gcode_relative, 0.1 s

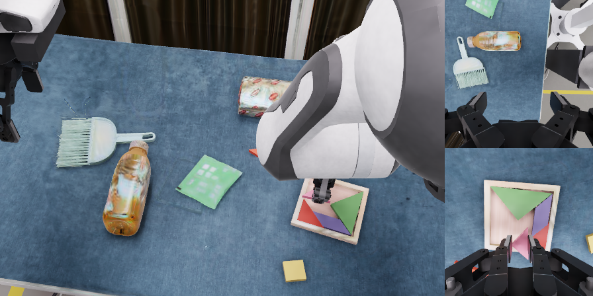R 422 -170 55, 1 1 -100, -99 10 -1, 21. L 321 254 296, -4 -2 -100, -100 -5 4, 85. Camera -90 -79 820, 60 10 -80, 16 -99 0

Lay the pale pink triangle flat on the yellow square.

T1 G91 G1 X-8.9 Y2.8 Z-0.1 A0.0 B0.3 C4.0 S0.1
